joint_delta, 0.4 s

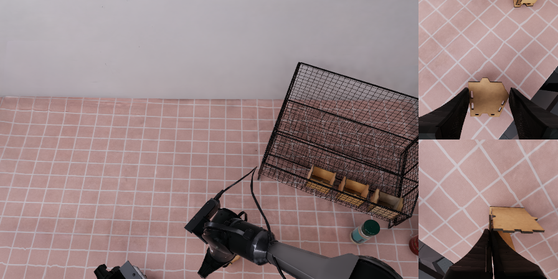R joints 54 105 -65 0 56 5, 184 -27 53, -4 -5 -100, 77 -64 0, 2. L joints -49 50 -10 -6 24 3, 118 160 63, 32 -36 -88, -75 -67 0, 50. Camera 18 8 939, 47 0 -88, 0 -100 1

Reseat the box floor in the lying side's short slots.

R520515471507527525498 L501500500500498500489
